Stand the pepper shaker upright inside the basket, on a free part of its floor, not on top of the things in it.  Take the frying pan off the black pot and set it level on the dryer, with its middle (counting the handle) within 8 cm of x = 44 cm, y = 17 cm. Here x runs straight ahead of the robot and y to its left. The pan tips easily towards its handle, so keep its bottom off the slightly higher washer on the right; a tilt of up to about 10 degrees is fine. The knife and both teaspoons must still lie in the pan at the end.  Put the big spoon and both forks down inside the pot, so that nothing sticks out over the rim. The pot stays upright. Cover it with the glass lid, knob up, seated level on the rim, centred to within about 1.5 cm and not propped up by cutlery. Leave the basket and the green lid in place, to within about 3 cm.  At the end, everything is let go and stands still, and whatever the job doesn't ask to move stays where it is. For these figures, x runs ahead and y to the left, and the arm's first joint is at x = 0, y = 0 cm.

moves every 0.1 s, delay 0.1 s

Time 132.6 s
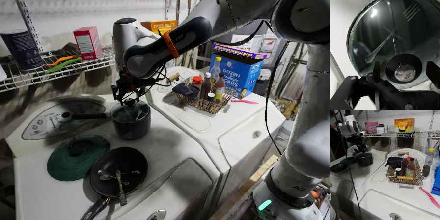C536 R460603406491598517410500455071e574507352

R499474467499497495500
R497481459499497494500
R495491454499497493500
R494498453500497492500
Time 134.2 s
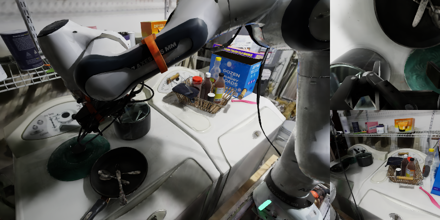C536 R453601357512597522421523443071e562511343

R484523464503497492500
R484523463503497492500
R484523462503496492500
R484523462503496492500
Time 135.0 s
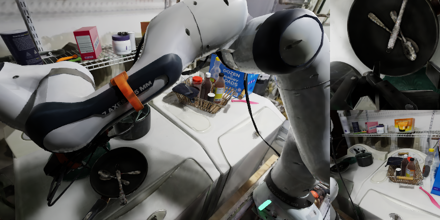C536 R447612332522593529431536437071e547522337

R487520476503498494500
R488519480503498495500
R489517484504498495500
R491516486504499495500
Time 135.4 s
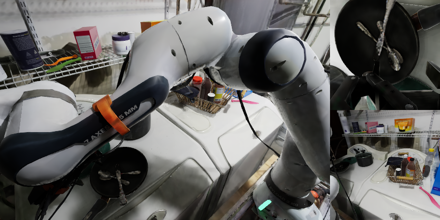C536 R445616323526591531435540435071e540530333

R491515486504499496500
R492513489503499497500
R494512492503499497500
R496512495503499497500
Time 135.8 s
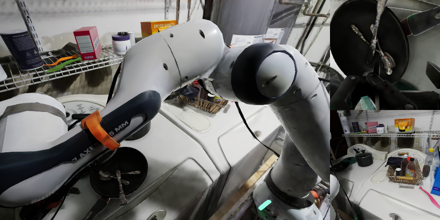C536 R443619319528590533438543435071e537534330

R496513496503499497500
R497514496503499497500
R497514495503499497500
R497512496503499498500
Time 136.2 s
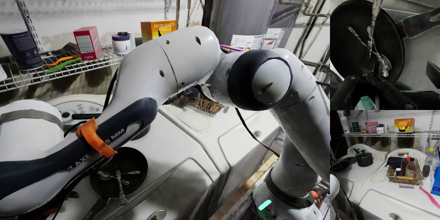C536 R443621317529590533438544435071e535537329

R497510498503499498500
R498507500503499498500
R498506501503499498500
R498505501503499498500
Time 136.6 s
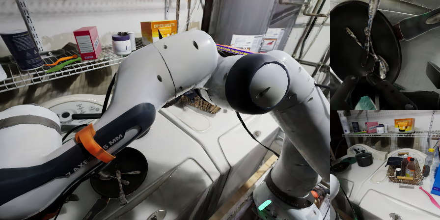C536 R443623316529590534439545435071e534538328

R498506501503499499500
R498506500
R499504500
hold
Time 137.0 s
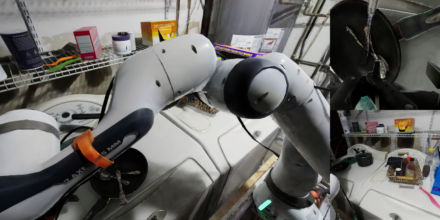C536 R442624316530589536440546435071e534539327

hold
hold
hold
hold
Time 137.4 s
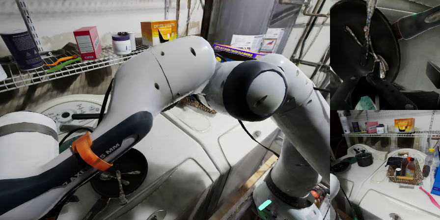C536 R442624316530588536440547436071e533540326

hold
hold
R505507502499498499460
R508513504499497499460
R511520506498496499461
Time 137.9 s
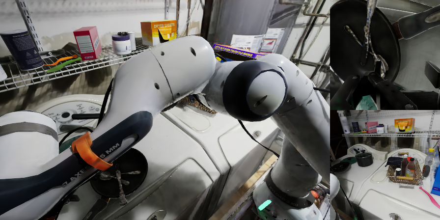C536 R442624317530588536440547435063e533540326

R511523507498497500470
R511522507498497500479
R510517505499497501489
R509512504499497501500
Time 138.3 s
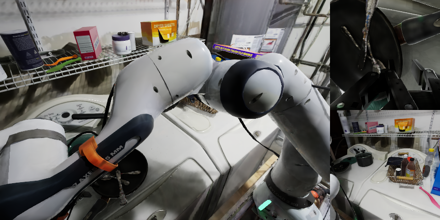C536 R444631319531588536443548433030e533540328

R507509503499498502500
R507507503
R507506503
R507506504
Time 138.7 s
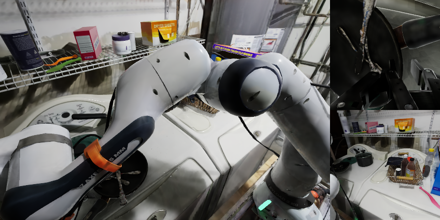C536 R446635320532588536444548432029e533540330

R507505503
R506502502
R505500501
R504498500
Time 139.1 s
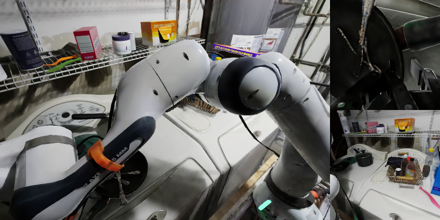C536 R446637320532588535444548432029e534540330

R504497500
R505498500
R507500500
R506503498
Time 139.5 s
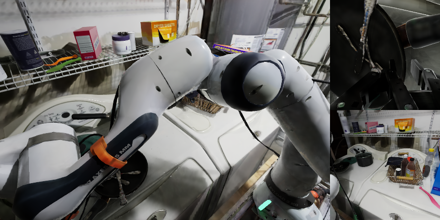C536 R446635321529589536444546431029e535538331

R504504498
R502503498
R500502499
hold
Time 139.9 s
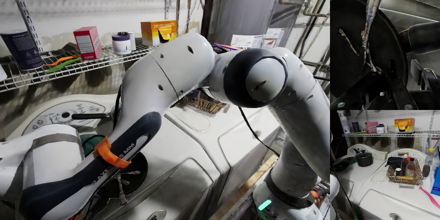C536 R448636321529589536444546432029e536536331

R498500500
R498500500
R498500499
R498500499
R498500499
R498500499
R498500500
R498500500
R498500500
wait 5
R500502499500500499470
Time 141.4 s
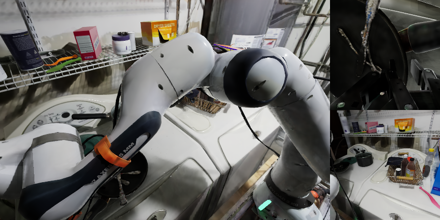C536 R447636321529589536443546432029e536536332

R500502499500500499470
R500501499500500499473
R500500499500500499482
R500499499500499500492
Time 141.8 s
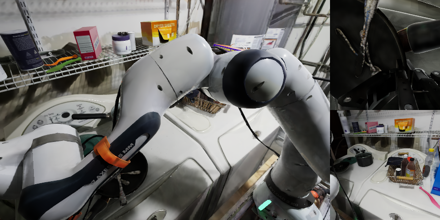C536 R447636321529589535443546432007e535537332

R501499499500499500492
R501499499500499500492
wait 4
R501489500
R501480500
R508468505500501500492
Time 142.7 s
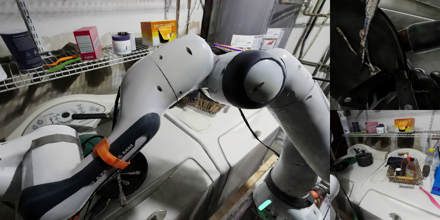C536 R447636320529589536444546431007e535537331

R515457512501503500492
R526452520501505499492
R536452525501507499492
R546458529501508499492
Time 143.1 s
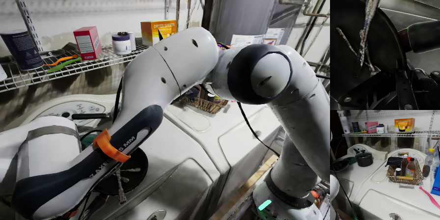C536 R448630321529589535442545432007e538533332

R552464531501509499492
R555469532501510499492
R555472531502510500492
R553475530502510502492
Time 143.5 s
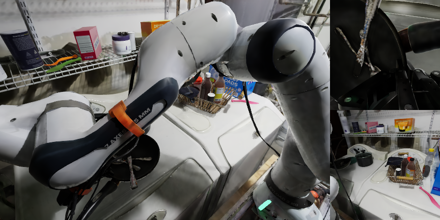C536 R458622329533588533439547436007e545524336

R552477530502510502492
R552479531502510502492
R552480532502511502492
R551483534502511503492
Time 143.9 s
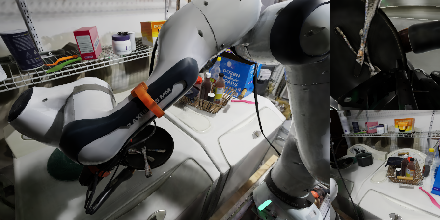C536 R469618337536588531435548441007e555515338

R549484535502511503492
R548487537502511503492
R546489538502511503492
R542492540501511503492
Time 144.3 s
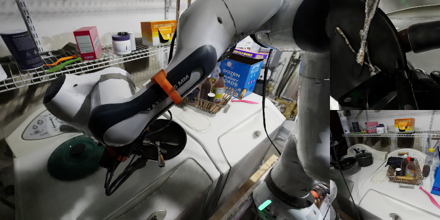C536 R480616346539588528430548448007e564509339

R539495542501510502492
R532498544501510502492
R527501545500510502492
R519504544500509502492
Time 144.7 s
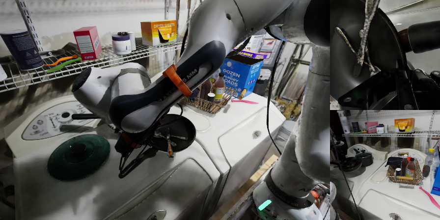C536 R489617358541587526425548455007e569506339

R512507544500509502492
R507512542500508502492
R503517538500507502492
R501515529500505501492
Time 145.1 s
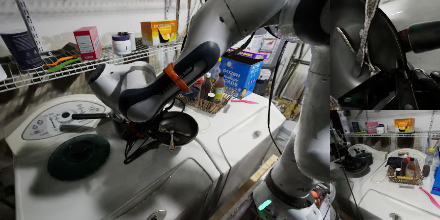C536 R492621370542588522421547462007e570506343

R500517520501503501492
R498516514
R498515510
R499512510502502501492
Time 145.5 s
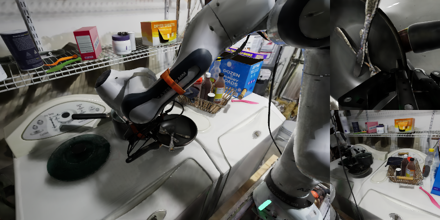C536 R492629374542588520420547463007e567509346

R500509509502503501492
R500507509503503501492
R500505509503503501492
R500502509503503501492
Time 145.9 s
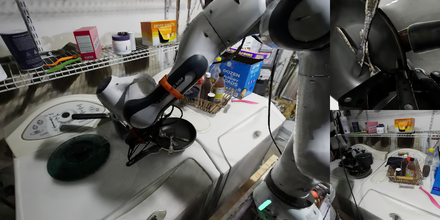C536 R492633375543588520420547462007e565511348

R500502509503503501492
R500502509503502501492
R500502509503502501492
R500500509503502501492
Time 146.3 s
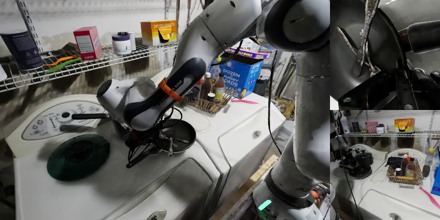C536 R492636375543588520420547463007e564511349

R500500509503502501492
R500500509503502501492
R501500509502502501492
R501500509502502501492
R501500509502502501492
R501500509502502501492
R501500507
R501500505
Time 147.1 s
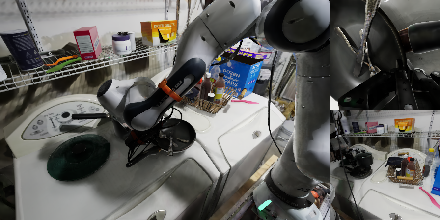C536 R492636376543588520419547464007e564512349

R501500502
hold
hold
hold
R501500499500500500532
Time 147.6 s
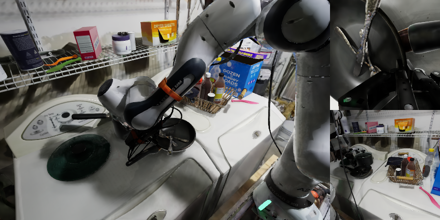C536 R492636377542588521419547465007e564512349

R501500499500500500532
R497493497500500500531
R494486492499500500522
R489475489499500500514
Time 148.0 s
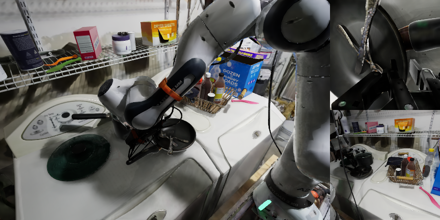C536 R492635378542588522419547465030e564511349

R486465486499500500505
R484459483
R484456481
R486456480496501499500
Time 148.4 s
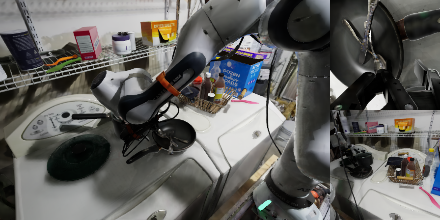C536 R487627378541588524419548467039e565511347

R487457481495501499500
R489463482495500499500
R491468483495499499500
R495479484494499498500
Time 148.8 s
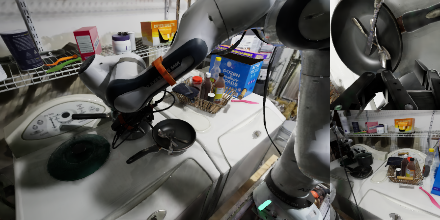C536 R483615376541588525418548468039e566509345

R498488485494499498500
R500495486494500498500
R500498486494500498500
R500499486494500499500
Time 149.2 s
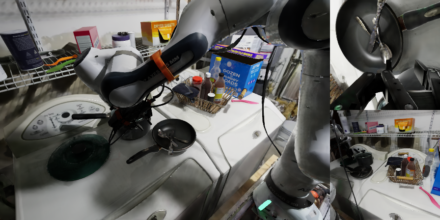C536 R482611375542587525418548468039e566509345

R500499486494499499500
R499499489495499499500
R499499493
R499500497
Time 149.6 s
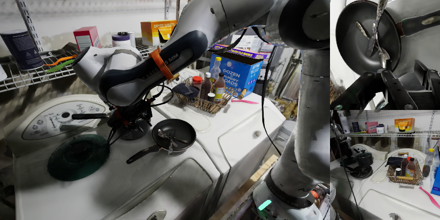C536 R482611372542588521419547466039e566509345

hold
hold
hold
hold
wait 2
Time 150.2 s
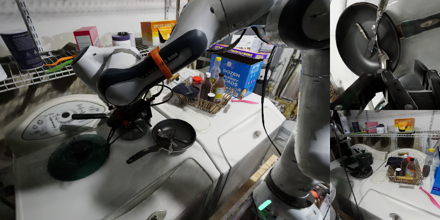C536 R482611372542588520419547465039e565509345

hold
hold
hold
hold
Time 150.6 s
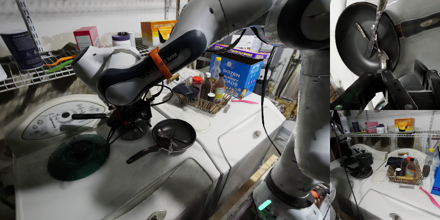C536 R482611372543588520419547465039e565509345

hold
hold
hold
hold
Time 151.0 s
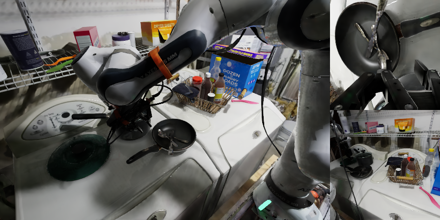C536 R482611372542588520419547465039e565509345

hold
hold
hold
hold
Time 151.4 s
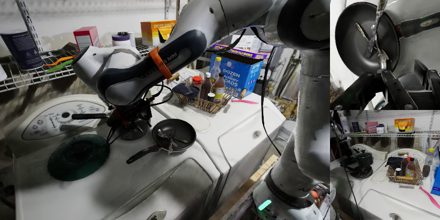C536 R482611372542588520419547465039e565509345

done
